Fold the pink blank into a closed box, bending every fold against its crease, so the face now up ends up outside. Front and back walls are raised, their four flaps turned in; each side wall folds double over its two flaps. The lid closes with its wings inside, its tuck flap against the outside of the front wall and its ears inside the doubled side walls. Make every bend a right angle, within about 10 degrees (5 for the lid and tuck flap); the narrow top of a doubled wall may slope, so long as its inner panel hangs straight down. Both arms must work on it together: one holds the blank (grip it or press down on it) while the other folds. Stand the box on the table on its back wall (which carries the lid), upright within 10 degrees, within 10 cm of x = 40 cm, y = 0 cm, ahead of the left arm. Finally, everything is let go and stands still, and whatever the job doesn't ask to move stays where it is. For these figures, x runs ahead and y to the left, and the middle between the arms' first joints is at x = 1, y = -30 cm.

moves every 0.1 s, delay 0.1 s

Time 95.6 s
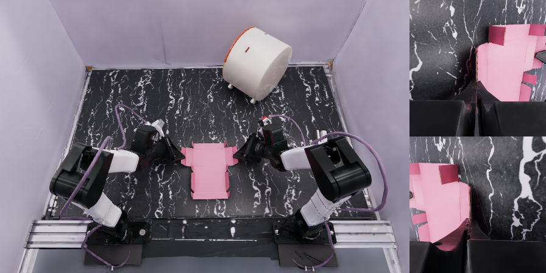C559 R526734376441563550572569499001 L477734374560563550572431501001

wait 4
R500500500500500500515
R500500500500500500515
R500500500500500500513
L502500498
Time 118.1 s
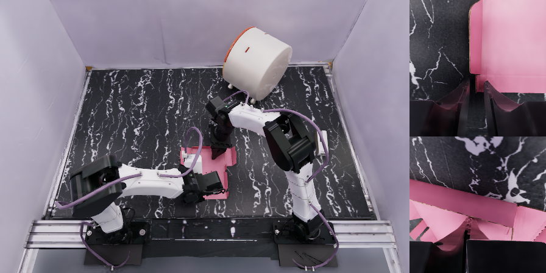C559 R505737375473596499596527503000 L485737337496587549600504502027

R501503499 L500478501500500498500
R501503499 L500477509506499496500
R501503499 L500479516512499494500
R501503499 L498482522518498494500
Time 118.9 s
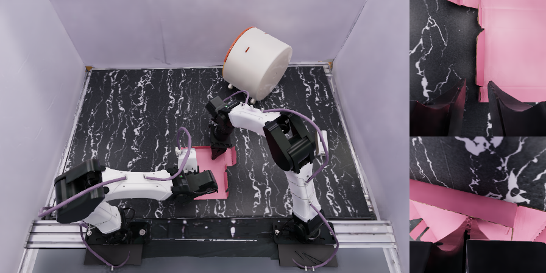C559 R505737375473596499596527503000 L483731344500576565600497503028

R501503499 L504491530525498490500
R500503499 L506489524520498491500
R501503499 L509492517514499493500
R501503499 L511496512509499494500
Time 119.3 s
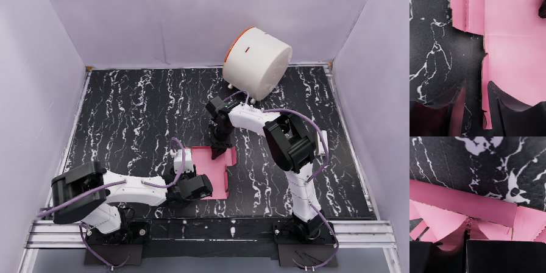C559 R505737375473596499596527503000 L482732350503563578600492503028

R501503499 L508502507505500496500
R501503499 L503506504503500498500
R501503499 L501509502
R501503499 L501509502
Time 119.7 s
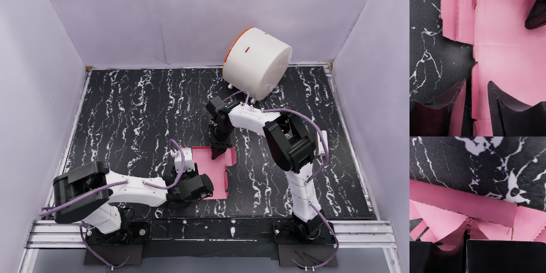C559 R505737375473596499596527503000 L485731352506559581599487503028

R501503499 L502510502
R501503499 L501511502
R500503499 L501508502
R501503499 L500505501
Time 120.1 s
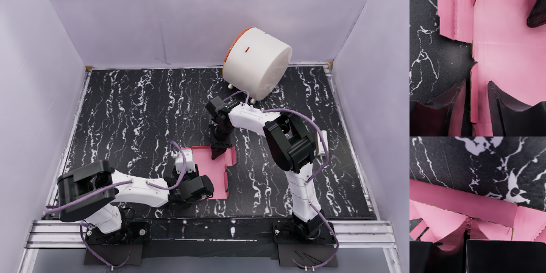C559 R505737375473596499596527503000 L485734353506559581599487503028

R501503499 L500503501
R501503499 L499503501
R501503499 L498503501
R501503499 L498503501
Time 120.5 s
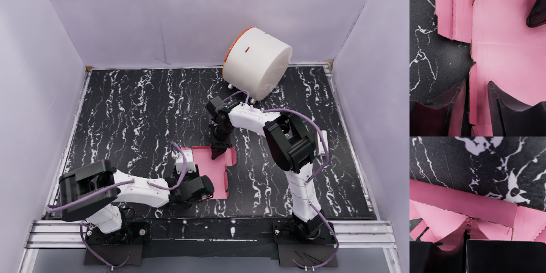C559 R505737375473596499596527503000 L486734353506558581599486503028

R501503499 L498503501
R501503499 L499502501
R501503499
R501503499
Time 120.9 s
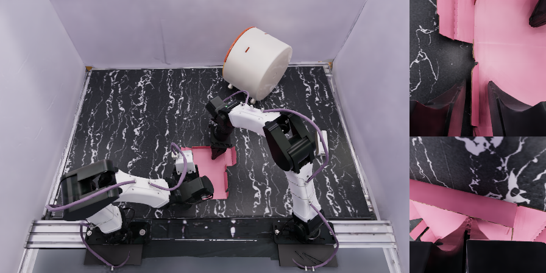C559 R505737375473596499596527503000 L485735353506558581599487503028

R501503499
R501503499
R500503499
R501503499 L501500500500500505495
R501503499 L503499500500500509495
R501503499 L503499500499500513495
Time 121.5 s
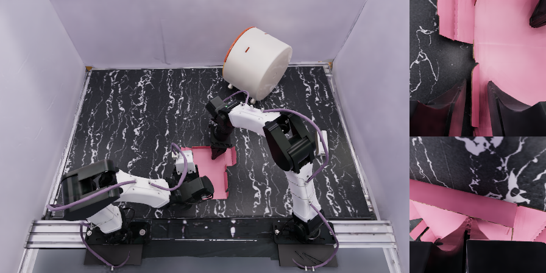C559 R505737375473596499596527503000 L485736353503557582599490503023

R500503499 L506496500499500514495
R501503499 L503496499499500515495
R501503499 L501496499499500516495
R501503499 L500496499499499516495
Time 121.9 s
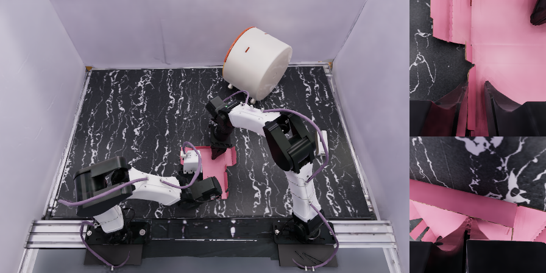C559 R505737375473596499596527503000 L487736354496558582600503502018

R501503499 L499497498499499516495
R501503499 L498497498499499512495
R501503499 L496497497499499508495
R501503499 L495498497498499504495
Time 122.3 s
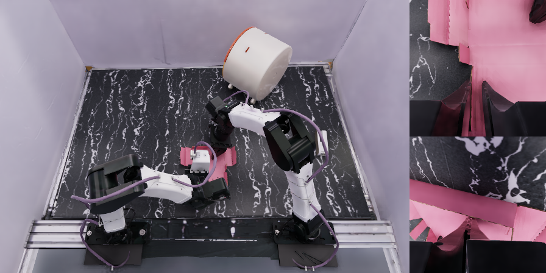C559 R505737375473596499596527503000 L487736354490557582599514502012

R501503499 L496498497499499503495
R501503499 L498497498499499502495
R501503499 L499497498499499501495
R501503499 L501497499
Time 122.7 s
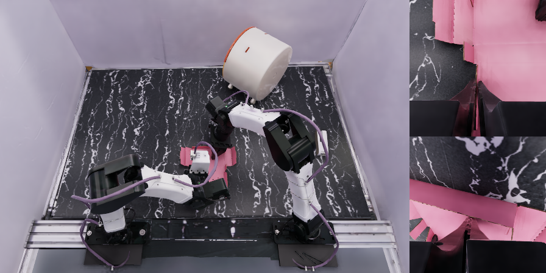C559 R505737375473596499596527503000 L486735354488557581599517503003

R501503499 L500498499
R501503499
R501502499
R501503499
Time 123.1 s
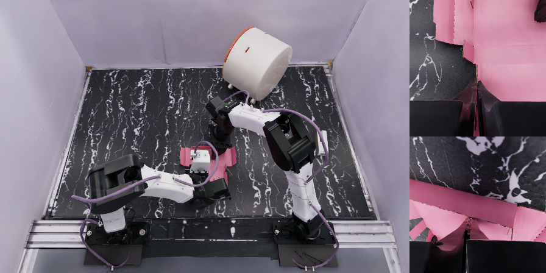C559 R505737375473596499596527503000 L486735353488557581599517503002

R501502500
R501502500
R501502500 L501497500497500497500
R501502500 L500495501495500495500
R501502500 L500492502492500495500
R501502500 L501489502490501495500
R501502500 L501488503489501496500
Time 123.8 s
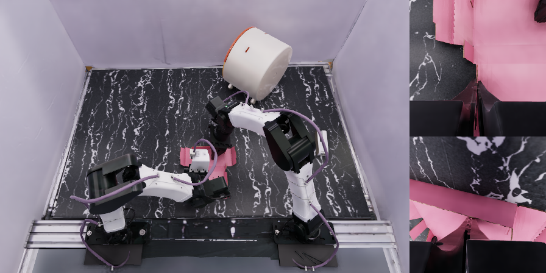C559 R505737375473596499596527503000 L486734353489561579599515503002

R501502500 L501487504489501497500
R501502500 L500487505489501497500
R501502500 L500487506489501497500
R502502500 L500486507491501497500
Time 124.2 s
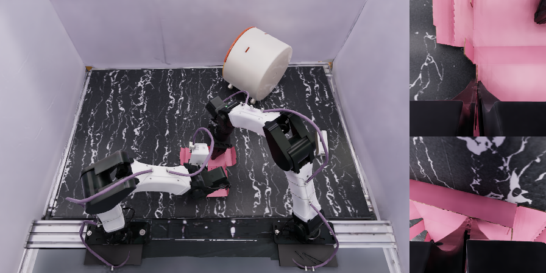C559 R505737375473596499596527503000 L486732354489569571599514502002

R502502500 L500486508493501498500
R502502500 L500487509496501498500
R501502500 L500488509498501498500
R501502500 L500489510
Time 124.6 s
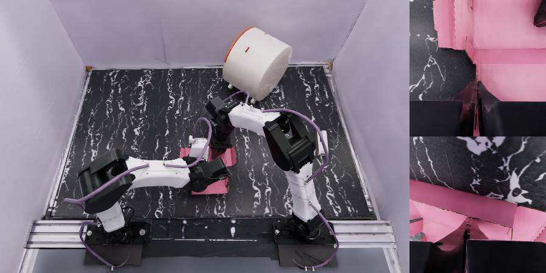C559 R505737375473596499596527503000 L486731355489573567599515501001

R501502500 L500489511501501497500
R501502500 L500489513501501497500
R501502500 L500489514502500497500
R502502500 L500490516502500497500
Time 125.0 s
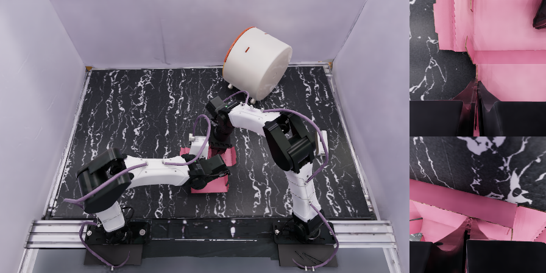C559 R505737375472596499596528503000 L486730356489574566599515500001

R502502500 L500491516502500497500
R502502500 L500493514502500497500
R502502500 L501494511502500497500
R502502500 L501495507
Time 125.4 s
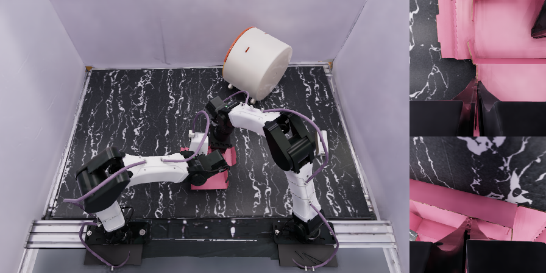C559 R505737375472596499596528503000 L486729359489574567599514500001

R502502500 L501496506
R501502500 L501496506
R501502500 L501496506
R501502500 L501496506
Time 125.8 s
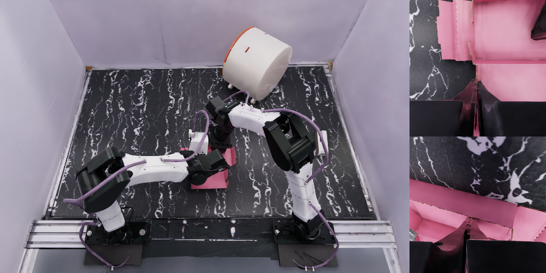C559 R505737375472596499596528503000 L486729360489574567599514500001

R502502500 L501496504
R502502500 L501496502
R502502500 L501496501
R501502500 L501497501
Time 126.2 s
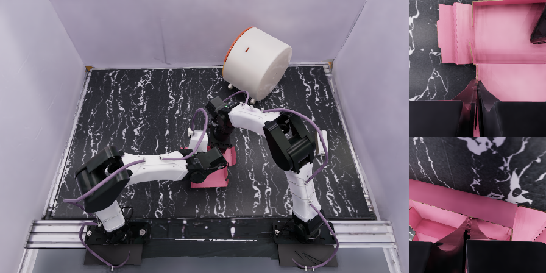C559 R505737375472596499596528503000 L486729360490574566599513500001

R502502500 L501497501
R502502500 L501497501
R502503500 L501497501
R502503500 L501498501
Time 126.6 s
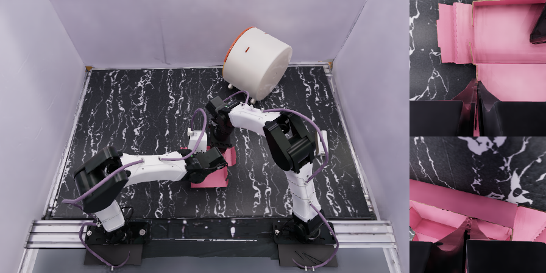C559 R505737375472596498596528502000 L486728360491574567599512500001

R502503500 L501498501
R503503501 L501499501
R503503501
R503503501
R503503500
R503503500
R503503501
R503503501
R503503501501500497500
R505495501501500497500
R507488501
R512475501504500501500
R517463501506500506500
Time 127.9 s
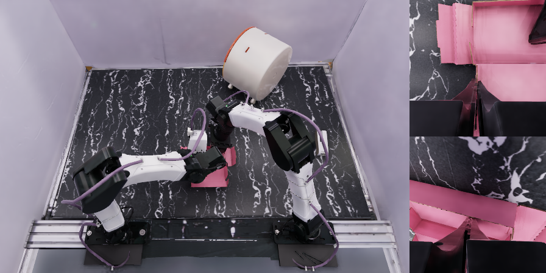C559 R505737375472596498596528502000 L486728361491573567599512500001

R528463501508500510500
R536463503510502513500 L499503498
R536463509512502517500 L498505496497501502500
R528464512514502519500 L497505495496501502500
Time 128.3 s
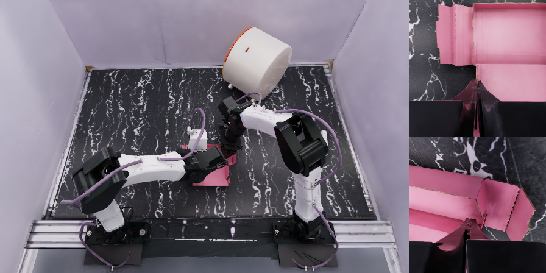C559 R516735372470595498595530500000 L487727362492572569599510501001

R516468512513500517500 L497505496497501502500
R510472511512499516500 L498505495497501502500
R506476511511498515500 L498505495497501502500
R507478510510499514500 L497505496497501502500
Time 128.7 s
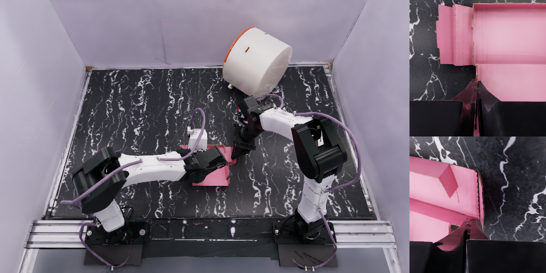C559 R525733373458591504591542499000 L487727362492572569599511501001

R505476510510499511500 L497504497497500502500
R502475511510499511500 L499504497
R501474510510498510500 L499503497
R502475509510499510500 L501502499
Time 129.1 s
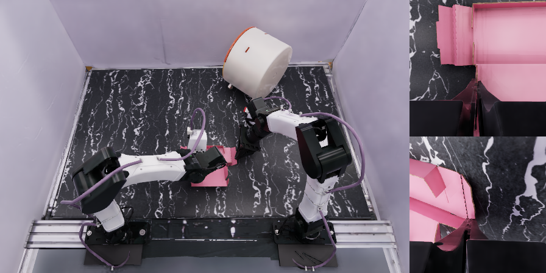C559 R528734374453588505588547499000 L486727361491573568599512500001

R504476508509500510500 L501502500
R504476509509500510500 L502501501
R504476509510500510500 L502501501
R501475509509499508500 L502500501
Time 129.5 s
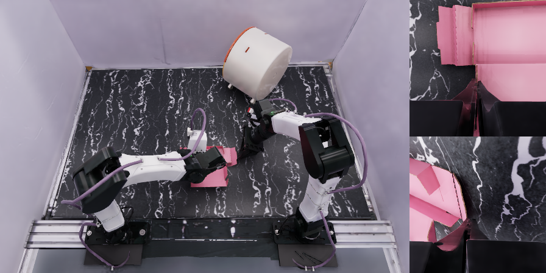C559 R530734374450586506587550498000 L486728360490574567599513500001

R498475508509499507500 L502498502
R495474509509498506500 L502498502
R495474508509499506500 L502498502
R495474508509499505500 L502498501
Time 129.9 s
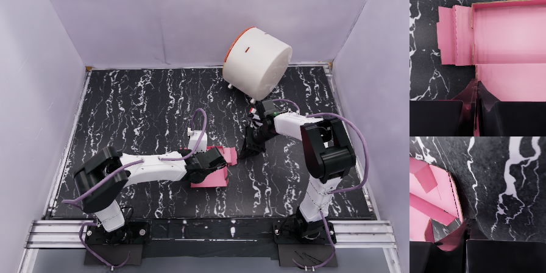C559 R531734374448585507586552499000 L486728360490574567599513500002

R496475508508499505500 L502499501
R496477508508500505500
R497483506506500504500
R499491504503500502500
